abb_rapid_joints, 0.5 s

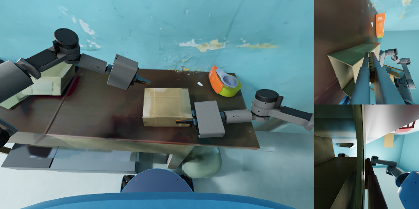R joints -19 44 -86 -12 -45 -112, 385 -87 60, 1 98 -17, -100 1 1, 2. L joints -6 77 -46 -147 60 -12, 541 42 110, 0 -88 -47, -1 -47 88, 0. Base. Head 0 57. Camera 148 0 545, 54 0 -84, 0 -100 0
T_ROB_R: MoveAbsJ [-18.9,43.9,-85.9,-11.8,-45.4,-111.8], vmax, fine, tool0;
T_ROB_R: g_MoveTo 2.4;
T_ROB_L: MoveAbsJ [-6.1,76.6,-45.6,-147.2,59.6,-11.6], vmax, fine, tool0;
T_ROB_L: g_MoveTo 0.0;
Set_base [0.0,0.0,0.0];
Set_head [0.1,57.2];

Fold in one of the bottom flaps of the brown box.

T_ROB_R: MoveAbsJ [-19.0,43.9,-85.8,-11.8,-45.5,-111.9], vmax, fine, tool0;
T_ROB_R: g_MoveTo 0.0;
T_ROB_L: MoveAbsJ [-4.7,79.5,-37.8,-148.5,63.1,-7.5], vmax, fine, tool0;
Set_base [-0.1,0.1,0.0];
Set_head [0.0,57.2];
